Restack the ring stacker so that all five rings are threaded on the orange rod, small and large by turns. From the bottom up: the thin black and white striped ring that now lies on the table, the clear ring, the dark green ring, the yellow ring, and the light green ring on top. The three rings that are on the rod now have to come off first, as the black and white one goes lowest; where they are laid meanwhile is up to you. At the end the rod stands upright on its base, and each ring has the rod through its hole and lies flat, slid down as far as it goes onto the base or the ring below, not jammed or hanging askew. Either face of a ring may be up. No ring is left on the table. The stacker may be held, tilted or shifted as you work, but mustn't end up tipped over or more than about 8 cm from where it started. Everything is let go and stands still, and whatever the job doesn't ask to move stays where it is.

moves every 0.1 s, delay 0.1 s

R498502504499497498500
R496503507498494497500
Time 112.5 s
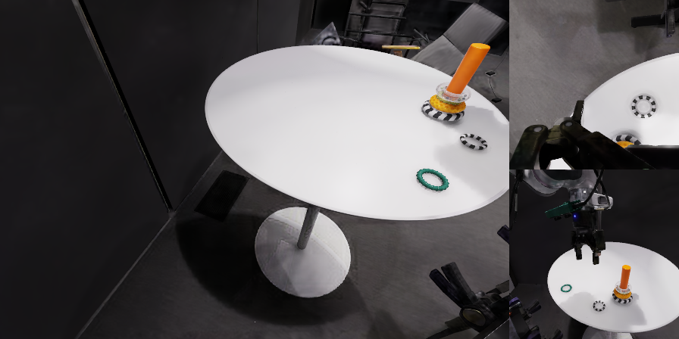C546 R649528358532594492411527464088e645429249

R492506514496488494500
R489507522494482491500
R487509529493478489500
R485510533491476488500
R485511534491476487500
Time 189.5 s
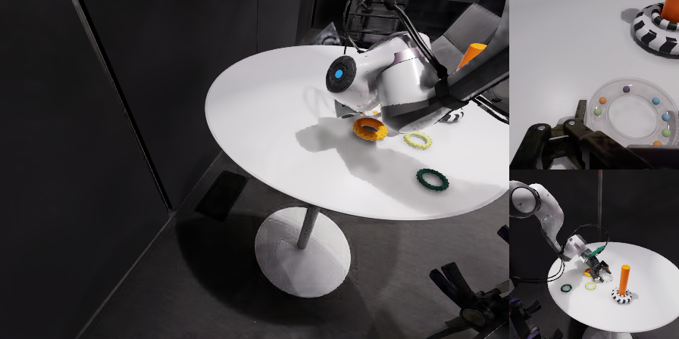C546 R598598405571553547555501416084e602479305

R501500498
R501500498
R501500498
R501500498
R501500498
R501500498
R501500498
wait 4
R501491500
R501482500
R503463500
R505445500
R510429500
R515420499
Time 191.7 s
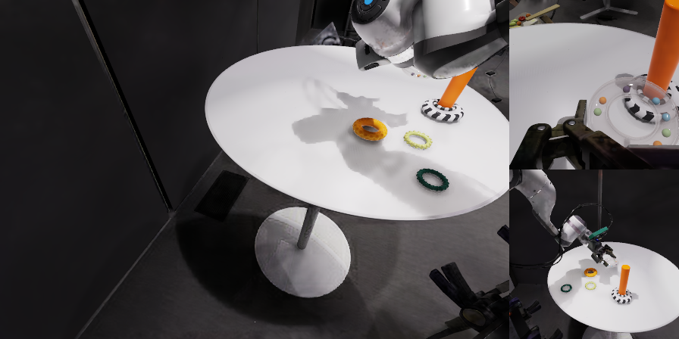C546 R604563409572550548554503416084e610459296

R539436494495500501490
R546455496495500501490
R550472497496500502490
R547486499496499502490
R531494500496497503490
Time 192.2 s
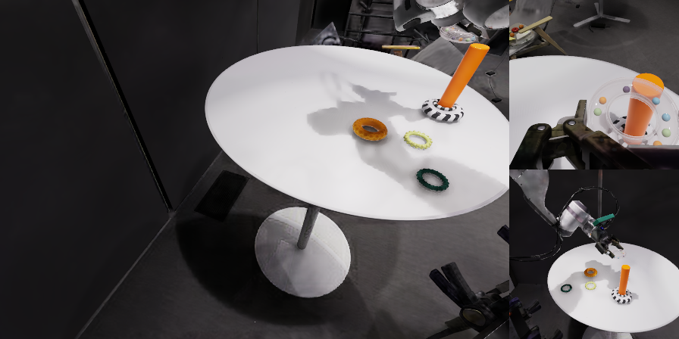C546 R620545409574550546552502414084e619448290

R524497502497496502490
R519496503498496502490
R518496503498496502490
R518495504498496502490
R516495504498496502490
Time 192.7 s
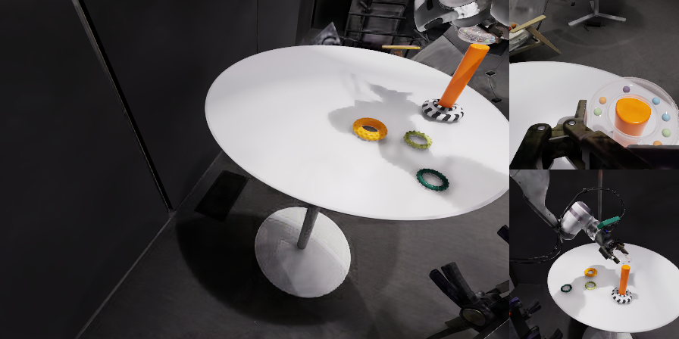C546 R630546409574551544551501414084e623446289

R513494504498496502490
R507493503499496502490
R505495503499496502490
R504497503499496502490
R505499503499496502490
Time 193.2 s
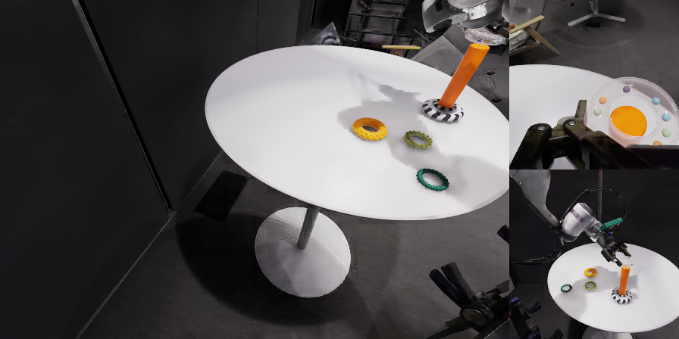C546 R634547410574551544551500414084e624446289

R506500504499496502490
R504499504499496502490
R502497504499497502490
R500496504500497502490
R499495504500497502490
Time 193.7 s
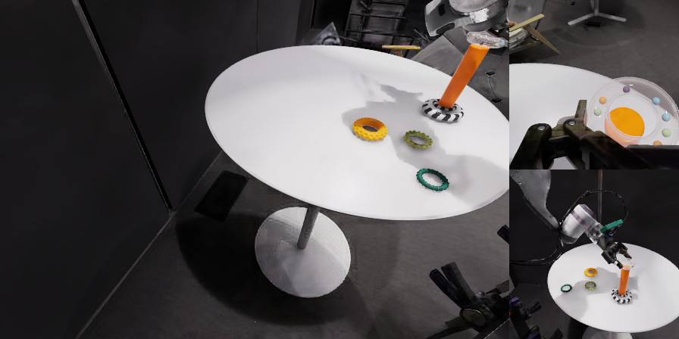C546 R636548410573551544552499415084e625446289

R499495504500497502490
R499495504500497503490
R500495503500498502490
R501495502
R501496500
hold
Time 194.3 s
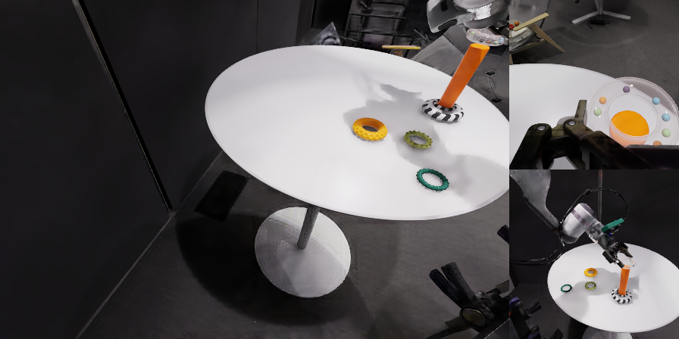C546 R636547411572552546553501415084e625445289

hold
hold
hold
hold
hold
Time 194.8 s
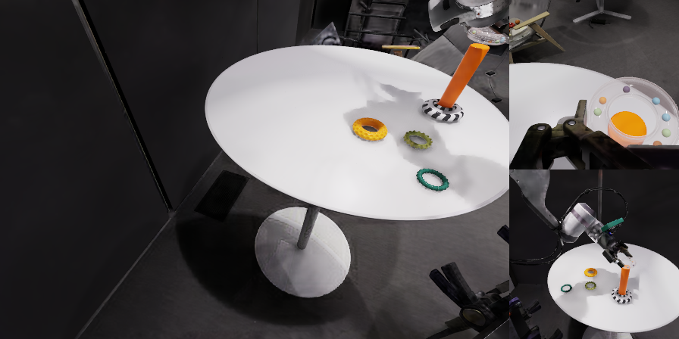C546 R636547411571553546554500416084e626445288

hold
R499507501
R499513501
R500519501
R500524503
R500526504
R500527505
R500532506
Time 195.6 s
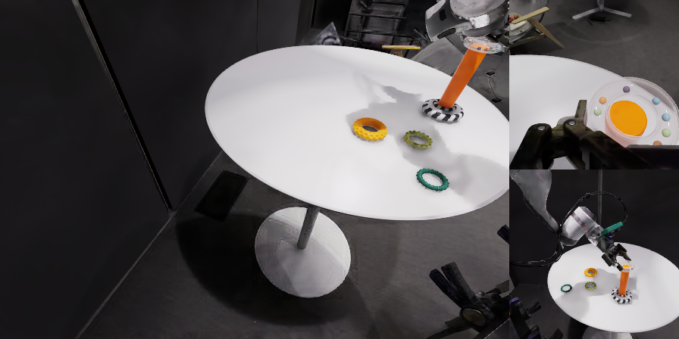C546 R636552410571553546555498417084e625446290

R501537506
R501545507
R501550508
R501548509
R501547510503501500490
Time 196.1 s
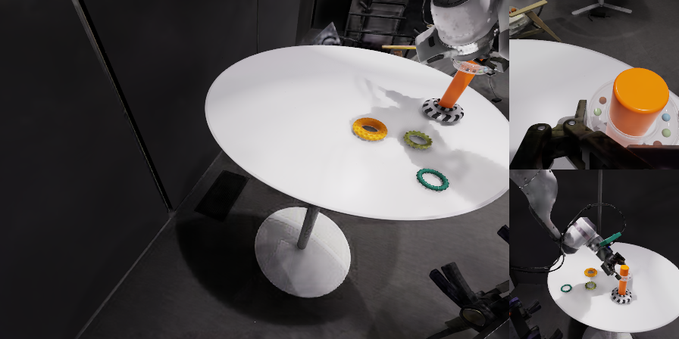C546 R636565408571554546555498417084e623451295

R501544511503501500490
R500539511503501501490
R500532511503502501490
R500527511503502500490
R500523510504502500490
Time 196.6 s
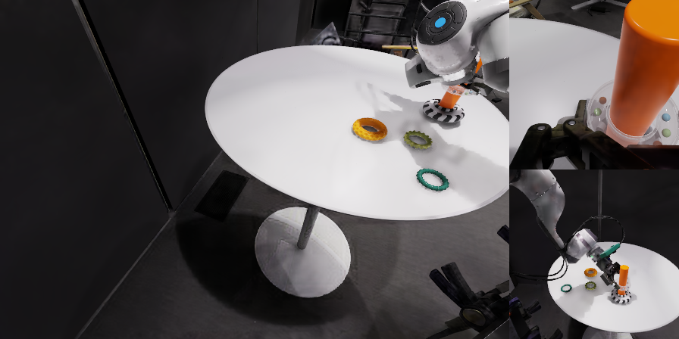C546 R637579408571554545555497417084e620458301

R500521509504501500490
R500519508504501500490
R500514508503501500490
R500513508503501501490
R500513507503501501490
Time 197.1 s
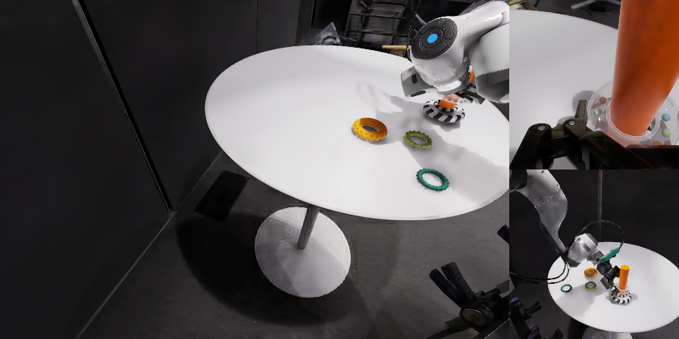C546 R637584408571554545555497417084e619461303

R500514507504501501490
R500514506504502500490
R500512506503502500490
R500509507503501500490
R499507508503501500490
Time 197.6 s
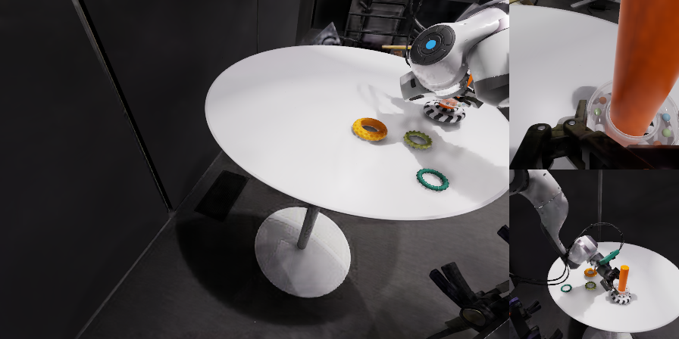C546 R637587408571554545555498417084e619462304

R499506508503501500490
R499505508503501500490
R499506508503501500490
R500505507503501500490
R500504505
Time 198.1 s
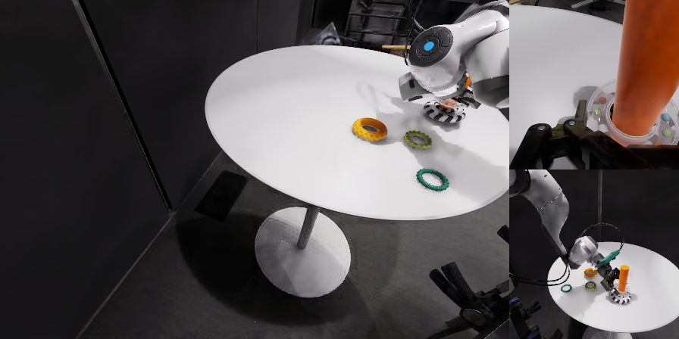C546 R637588409571554546555499416084e619463305

R500502503
hold
R499498500
R499497499
R499498499
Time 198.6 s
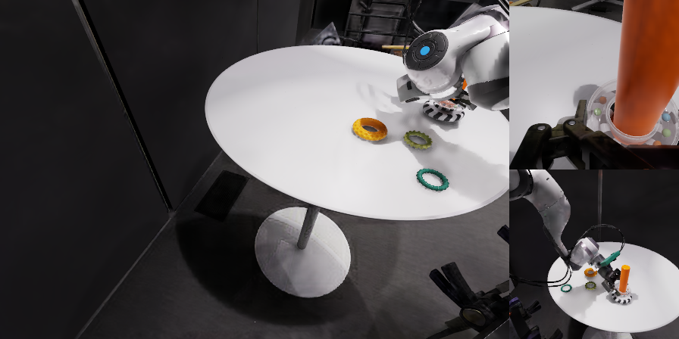C546 R637589410571553546554500416084e618465306

R500498498
R501498498
R501499498
R501499498
R500499498
R500499498
R500499498500500500514
R501499498
R501499498
